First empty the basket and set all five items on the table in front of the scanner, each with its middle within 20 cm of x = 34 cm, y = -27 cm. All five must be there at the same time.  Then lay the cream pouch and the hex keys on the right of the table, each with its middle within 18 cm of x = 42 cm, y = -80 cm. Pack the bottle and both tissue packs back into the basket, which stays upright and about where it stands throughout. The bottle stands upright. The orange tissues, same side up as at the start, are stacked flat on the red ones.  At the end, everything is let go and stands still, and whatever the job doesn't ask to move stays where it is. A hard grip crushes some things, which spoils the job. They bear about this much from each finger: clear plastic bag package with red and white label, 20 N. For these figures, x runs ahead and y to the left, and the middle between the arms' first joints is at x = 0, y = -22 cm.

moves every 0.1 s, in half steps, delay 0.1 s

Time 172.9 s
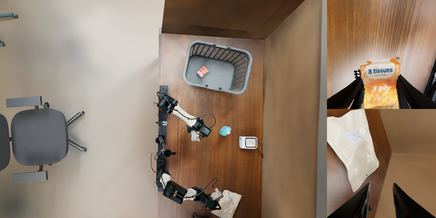C588 R615971084574542448527410465036 L570974226501598480401499489050

L543380570489454476500
L539386572491454476500
L537390572493454476500
L533394575493454474500
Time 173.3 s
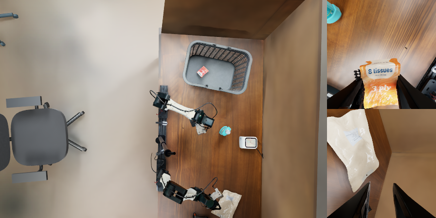C588 R615971084574542448527410465036 L576958241514597482408506461050

L532396577493454474500
L528398579495454474500
L528400579495454476500
L524402581495454476500
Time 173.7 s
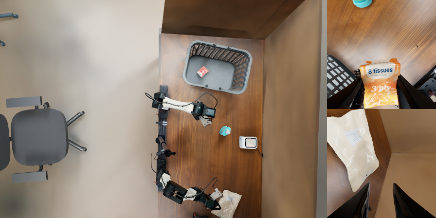C588 R615971084574542448527410465036 L580946254525596488422513439050

L522404581497454474500
L520410581497456476500
L520416581497456478500
L520424579497458480500
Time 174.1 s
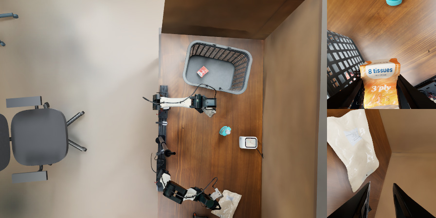C588 R615971084574542448527410465036 L583935267535594495439518423050

L517432575497460482500
L508446552497472484500
L508452554497472484500
L509452564497470486500
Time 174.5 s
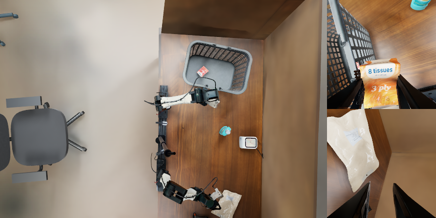C588 R615971084574542448527410465036 L586929279540592503458521412050

L508456548497476486500
L508460552497476486500
L507460560497472486500
L510460578497466486500
